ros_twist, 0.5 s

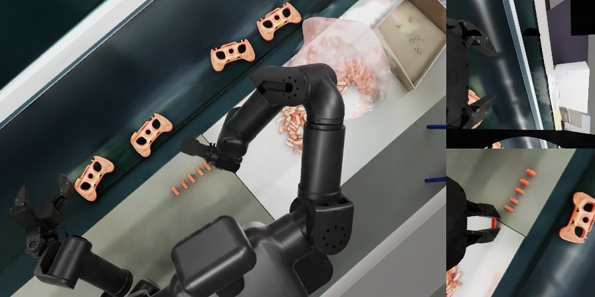R 239 -139 22, 0 0 -100, 61 -79 0, 30. L 480 359 111, 78 -17 -60, -23 -97 -3, 108. Camera 211 -120 1350, 4 -2 -100, -54 -84 0

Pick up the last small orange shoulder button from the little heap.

right_twist: {linear: {x: 0.027, y: 0.060, z: 0.033}, angular: {x: 0.38, y: -0.40, z: 0.47}}
right_gripper: {position: 0.024}
left_twist: {linear: {x: 0.000, y: 0.000, z: 0.000}, angular: {x: 0.00, y: 0.00, z: 0.00}}
left_gripper: {position: 0.108}
